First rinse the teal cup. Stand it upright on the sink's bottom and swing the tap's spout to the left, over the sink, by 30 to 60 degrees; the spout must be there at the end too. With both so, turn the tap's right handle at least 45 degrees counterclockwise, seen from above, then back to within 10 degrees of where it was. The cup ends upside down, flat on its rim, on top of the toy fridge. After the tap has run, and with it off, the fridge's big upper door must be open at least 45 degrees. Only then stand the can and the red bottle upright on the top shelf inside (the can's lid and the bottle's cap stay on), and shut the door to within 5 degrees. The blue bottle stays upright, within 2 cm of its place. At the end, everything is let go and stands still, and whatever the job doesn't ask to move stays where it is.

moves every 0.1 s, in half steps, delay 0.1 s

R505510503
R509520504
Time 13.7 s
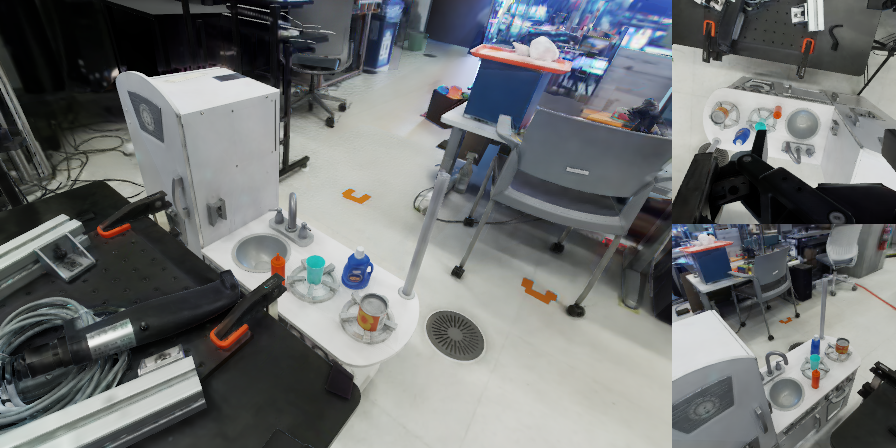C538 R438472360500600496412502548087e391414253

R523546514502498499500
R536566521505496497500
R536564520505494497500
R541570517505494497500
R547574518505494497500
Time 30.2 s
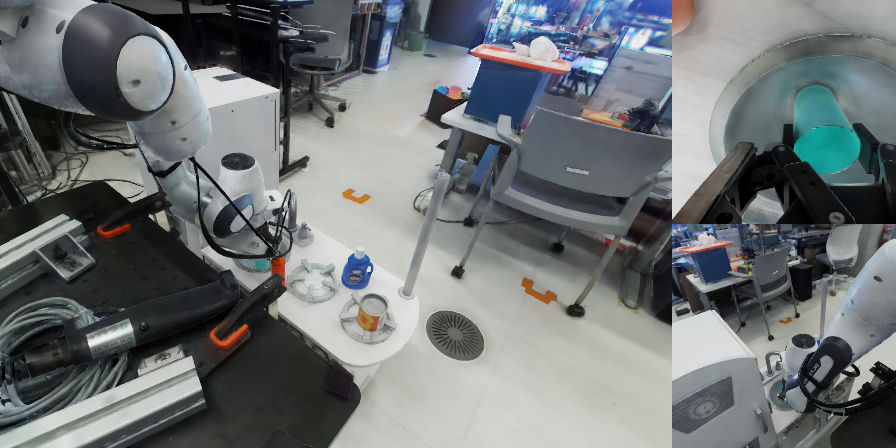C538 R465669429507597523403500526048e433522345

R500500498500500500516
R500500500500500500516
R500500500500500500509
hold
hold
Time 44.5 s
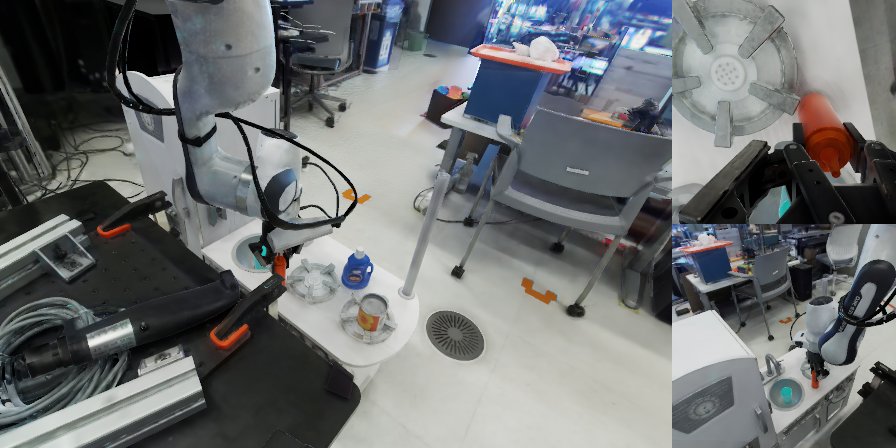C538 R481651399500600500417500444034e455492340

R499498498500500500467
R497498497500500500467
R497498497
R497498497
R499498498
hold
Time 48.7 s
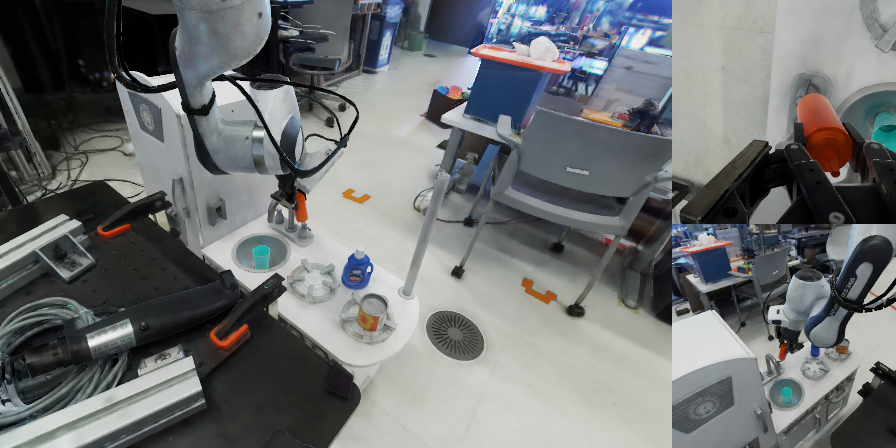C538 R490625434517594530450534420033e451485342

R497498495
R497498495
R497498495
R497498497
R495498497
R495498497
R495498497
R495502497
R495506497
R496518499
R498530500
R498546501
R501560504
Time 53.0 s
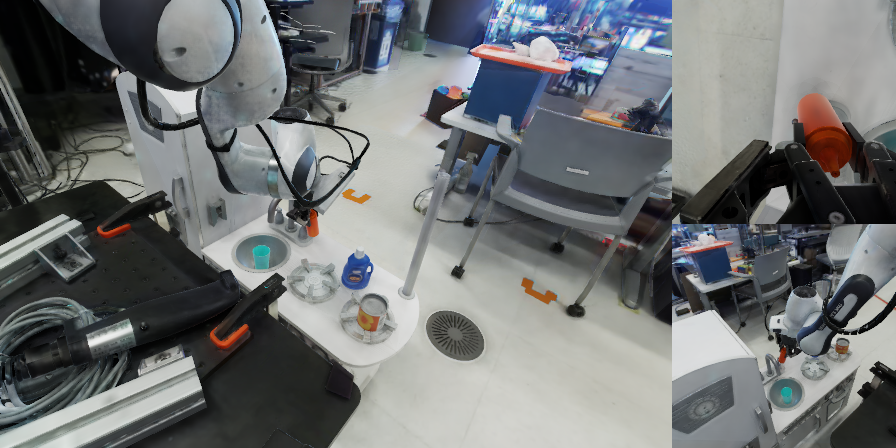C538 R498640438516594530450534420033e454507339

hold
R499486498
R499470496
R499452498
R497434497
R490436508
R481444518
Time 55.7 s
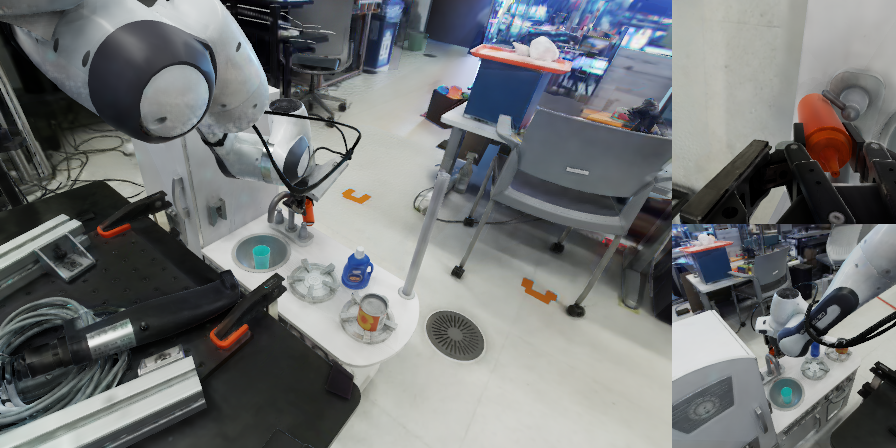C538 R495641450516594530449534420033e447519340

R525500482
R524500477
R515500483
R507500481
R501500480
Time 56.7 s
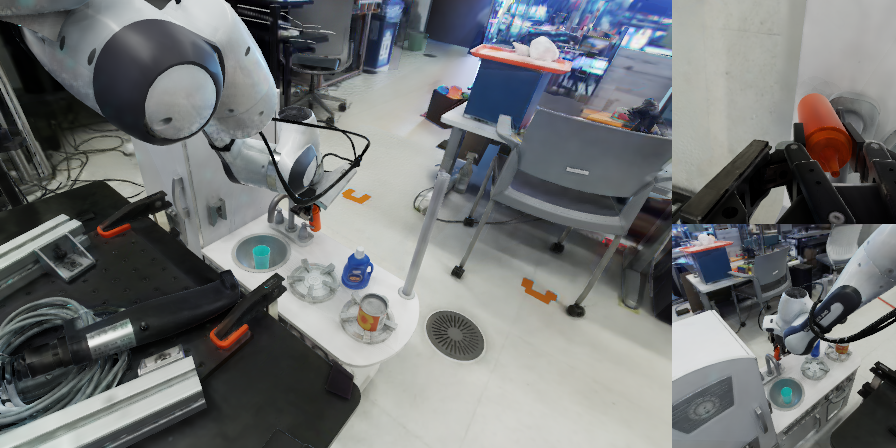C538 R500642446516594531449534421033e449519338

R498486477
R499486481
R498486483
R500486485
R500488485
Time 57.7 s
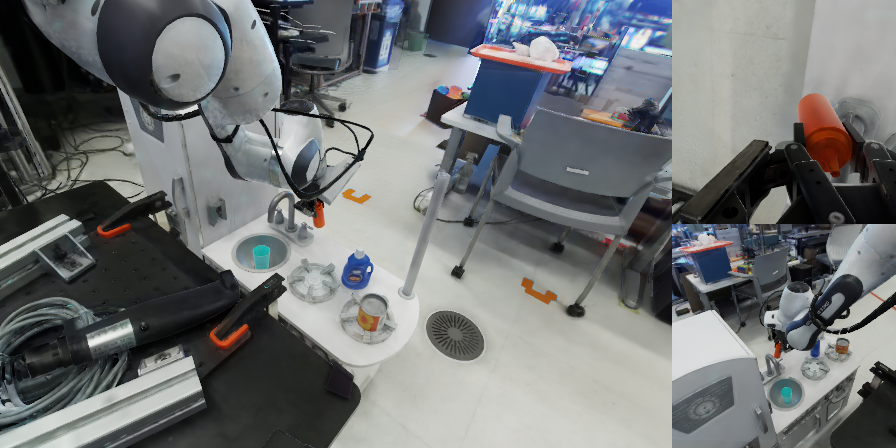C538 R502638444517594531450535421033e451512340

R488516491
R497506497
hold
R503500505
R503500505
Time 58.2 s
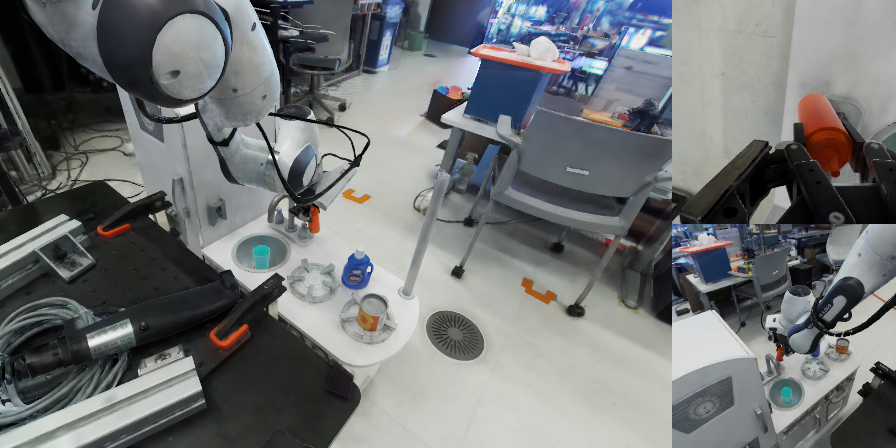C538 R499641442516594530450533420033e451512340

R503500505
R503500505
R503500505
R503500505
R503500505
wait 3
R500504498
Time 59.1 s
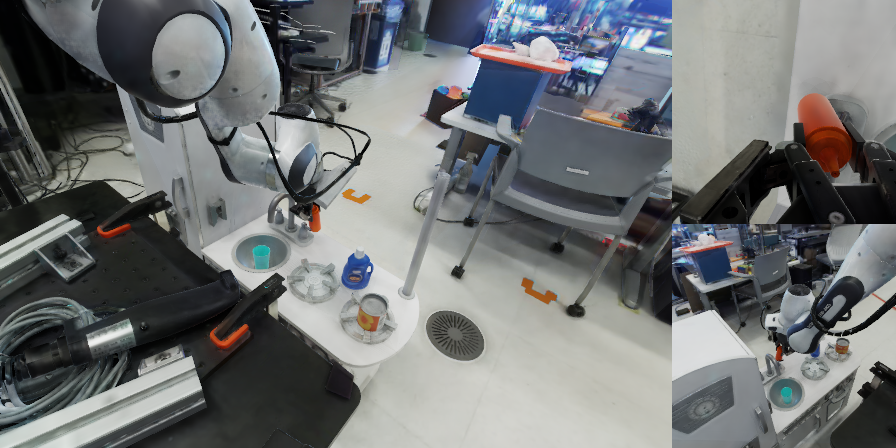C538 R500640443516594530450534420033e451512340

R500504498
R501490502
R502476507
R500456506
R499440504
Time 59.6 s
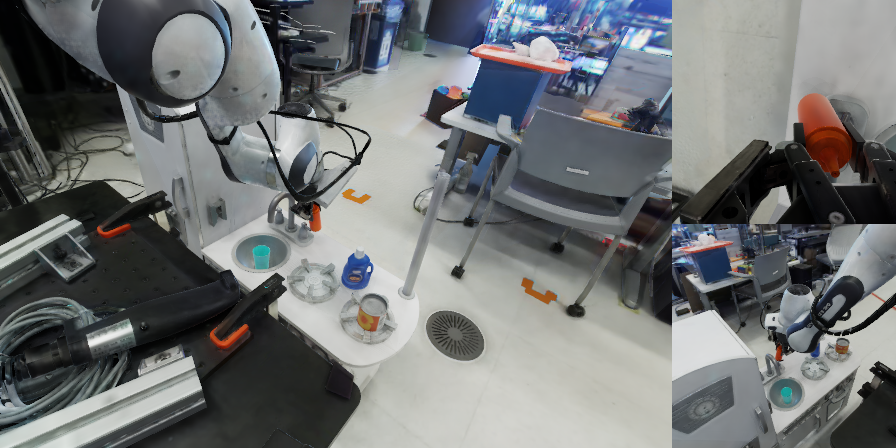C538 R500639443516594530450534421033e451510340

R498414493
R495394480
R489372470495500503490
R488358460493500504490
R473350458483500508490
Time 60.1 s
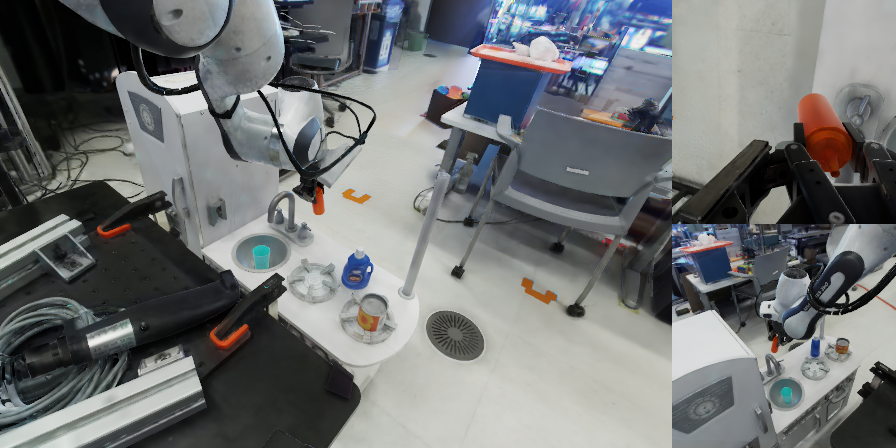C538 R501625447517593531449535421033e452499341

R457346456476498513490
R435342463469498517490
R421340472464498520490
R413344478466500520490
R411348484468502521490
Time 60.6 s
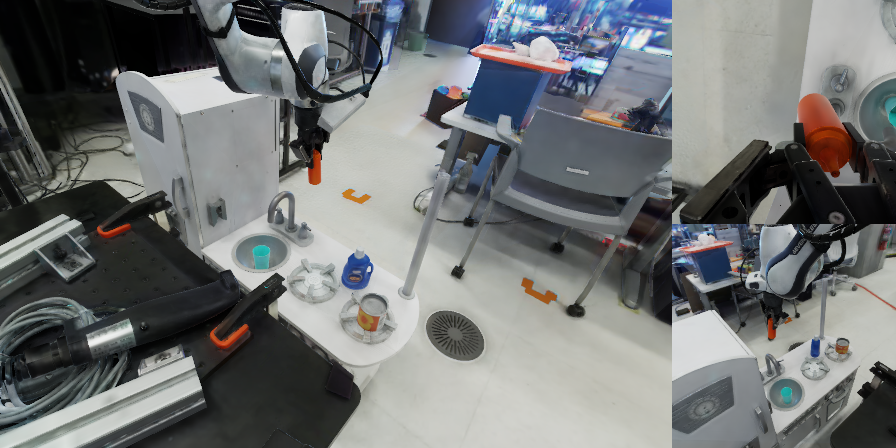C538 R496598447511598517448520417033e452476341

R409356491473506518490
R412362498478510515490
R411366508485514511490
R410370512489516510490
R408372514494518507490
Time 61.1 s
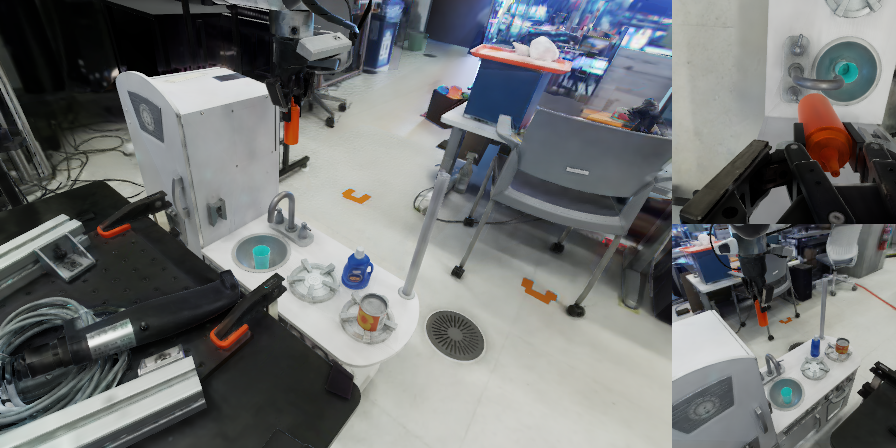C538 R481572449502600502442503419033e445463340

R405372515497520505490
R400384514497522503490
R395394515497522503490
R396420513497520503490
R400442512499518504490
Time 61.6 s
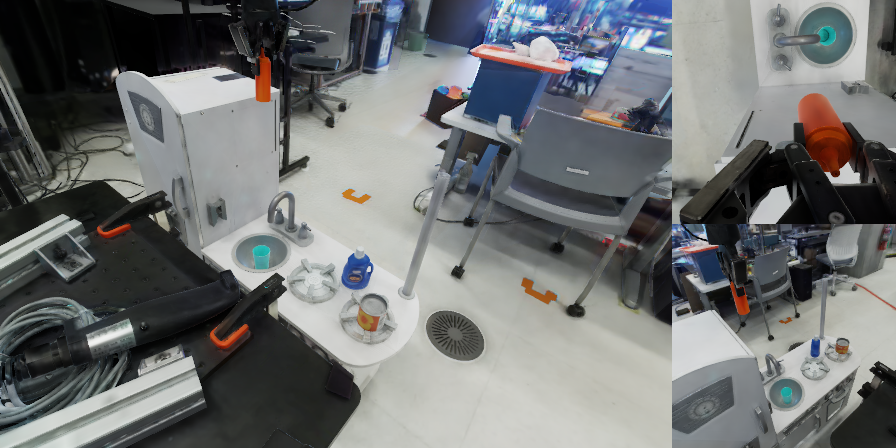C538 R463550455501600500432501427033e436454340

R411462508500516502490
R412478505500516502490
R410488504497514503490
R406492505497514503490
R432492499497510503490
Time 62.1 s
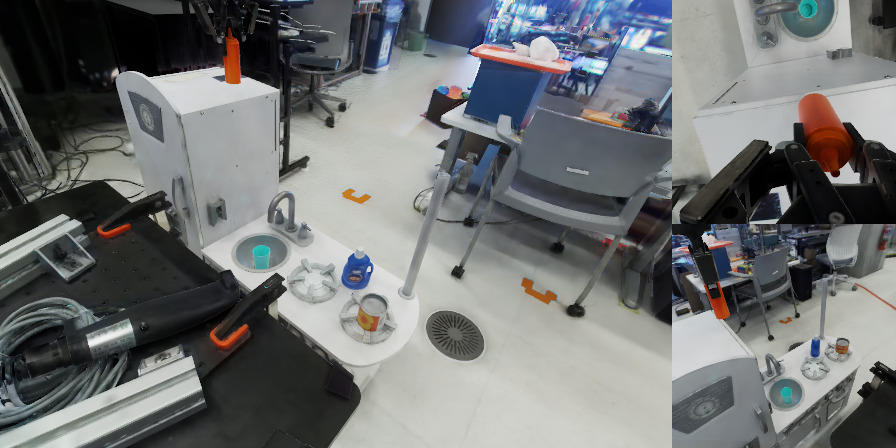C538 R445545459501600500425501434033e429452342

R431494503500510502490
R429496505500510502490
R417500510500512502490
R432500508500510502490
R427504510500510502490
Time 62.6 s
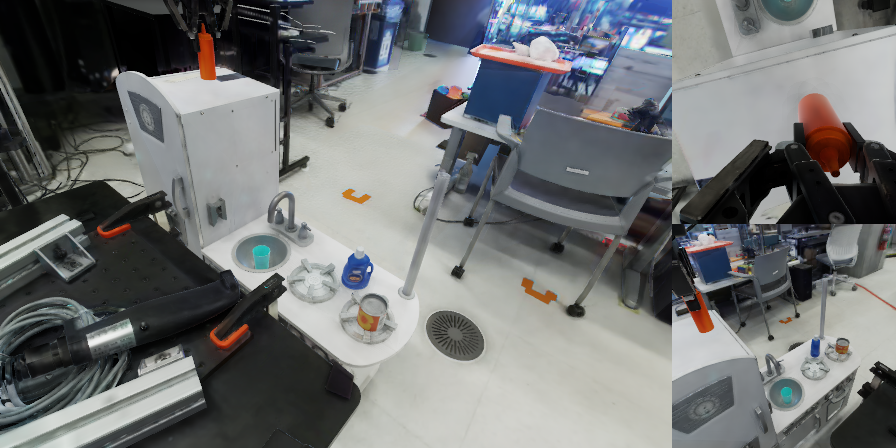C538 R431545461501600500421501439033e424452343

R429510513500510502490
R428512515500510502490
R446512511500508502490
R458522510500506502490
R473530508498506501490
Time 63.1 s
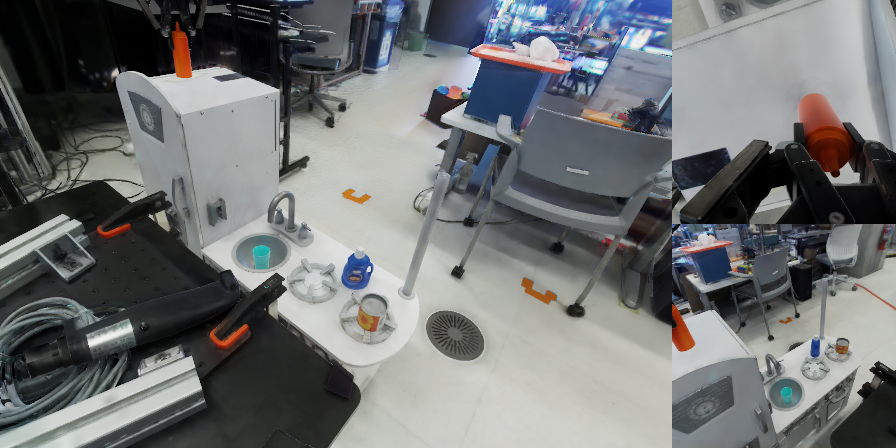C538 R417546463501600500417501444033e419453345

R482534508
R490526506
R495524505
R499522504
R501520504
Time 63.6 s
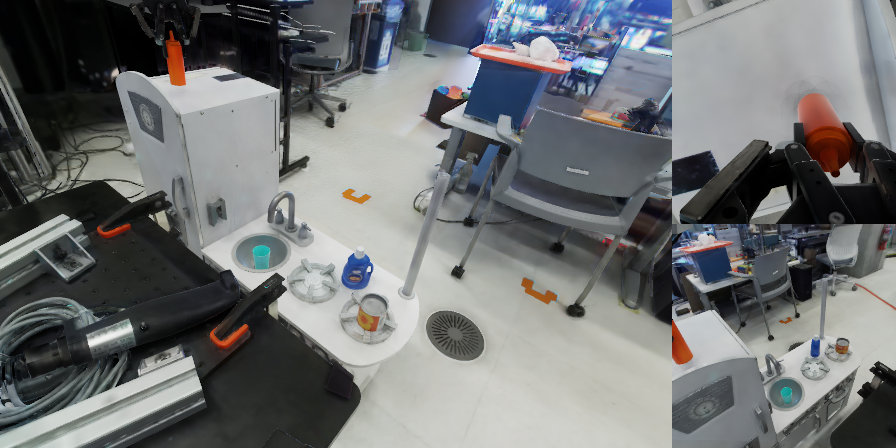C538 R414551464500600499416499445033e417456347

R501522504
R500522506
R502522509
R502522509
R501516511
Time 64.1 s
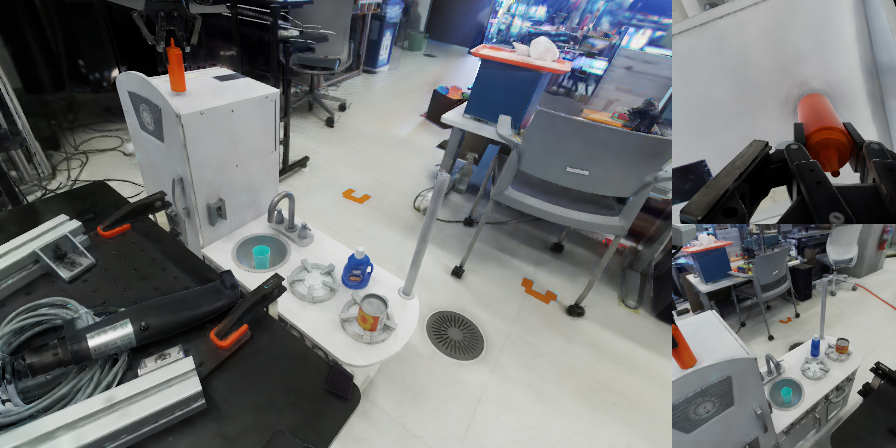C538 R414554463500600497416498446033e418458347

R502510509
R502504509
R502504509
R502504509
R502504509
R500504506
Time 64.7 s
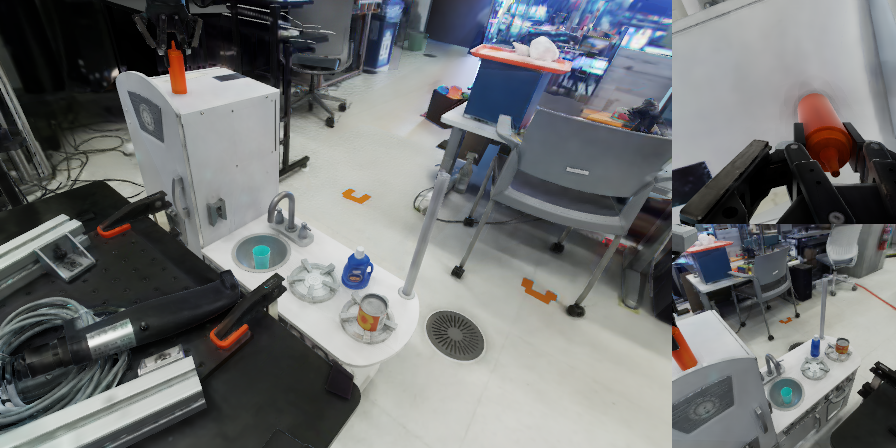C538 R414555464500600498416499446033e418458348

R499504504
hold
hold
hold
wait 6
R499502498500500500526
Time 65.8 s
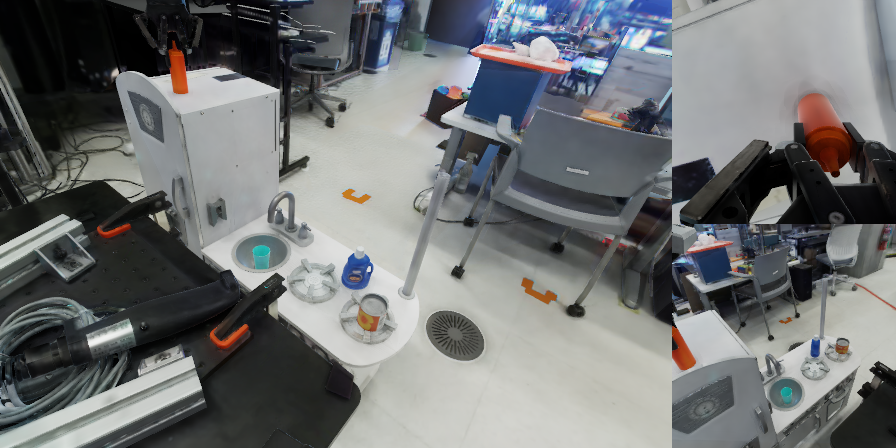C538 R414555464500600499416500446033e417459348

R499502498500500500526
R499502498500500500526
R500500498500500500517
R500492498500500500508
R500488498
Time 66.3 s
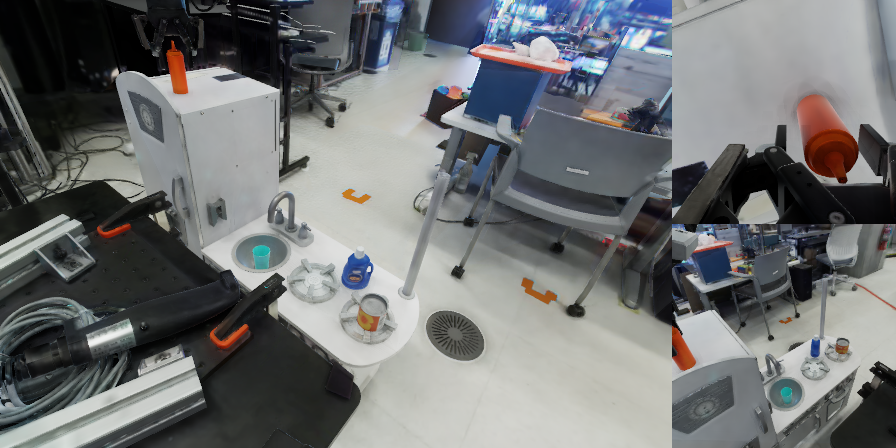C538 R414557464500600499416499446058e417459348

R500488498
R500488498
R500488498
R501490496
R501494496
R501498494
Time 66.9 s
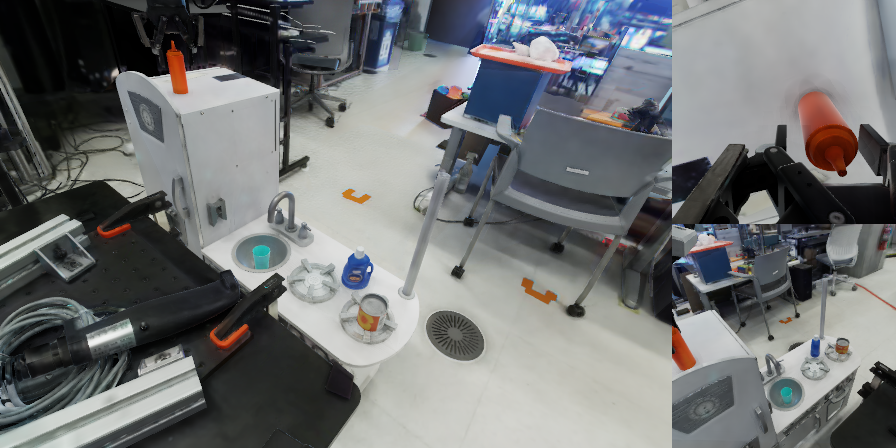C538 R414556465500600500416500446058e417459348

R500492494
R500482492
R500454492
R500428492
R517418482500504500500
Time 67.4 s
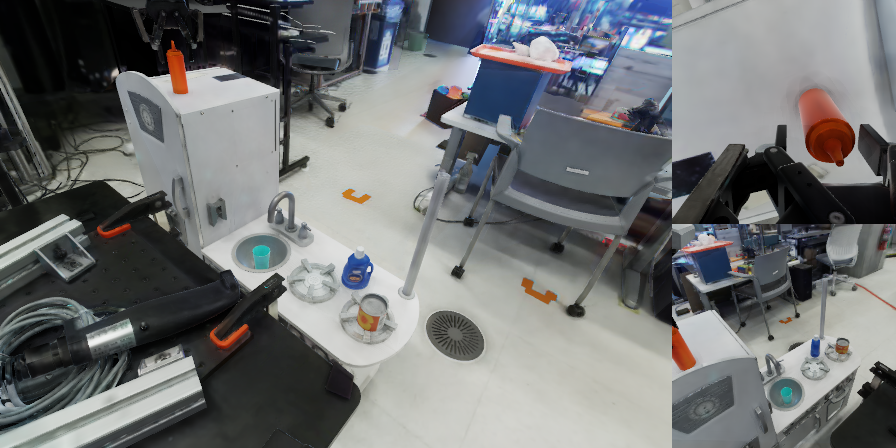C538 R414553465500600500416500446058e417457347

R531416475500506500500
R554448458501512502500
R572480442501516502500
R583504434501520504500
R583518434503522503500
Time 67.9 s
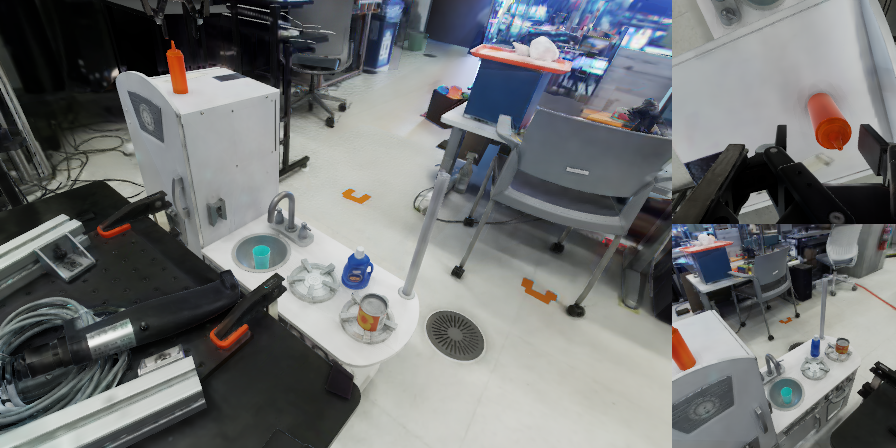C538 R421541461499600502413500451058e420448342

R581524434505522503500
R574524434508522502500
R550516449506516501500
R546520450506516501500
R546526450506518501500
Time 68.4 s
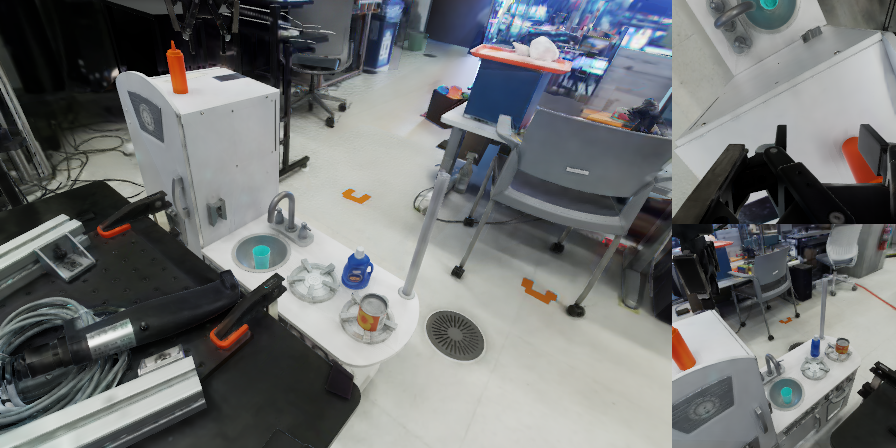C538 R437545452498600505408500462058e426441335

R550534449508518502500
R553548447508520502500
R553558447508520502500
R546562450508520500500
R538568454508520500500
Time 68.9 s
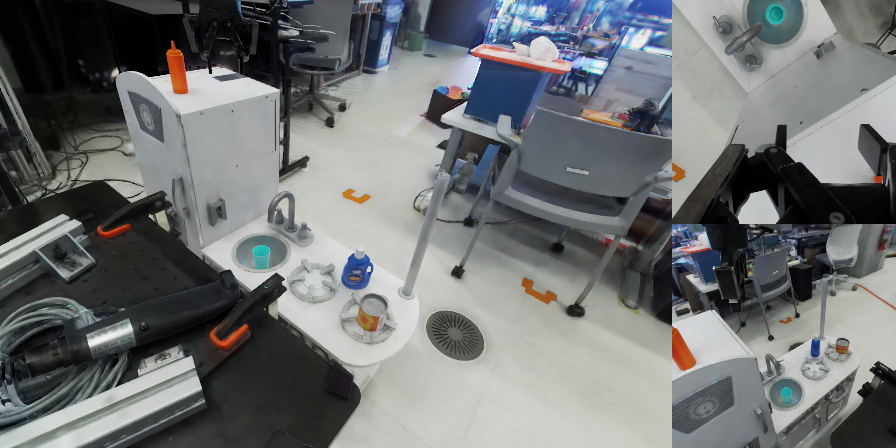C538 R448553443497600509404500473058e429437331

R531572458508518500500
R527574459508518502500
R517556473506514501500
R518560478508514502500
R519568480508514502500
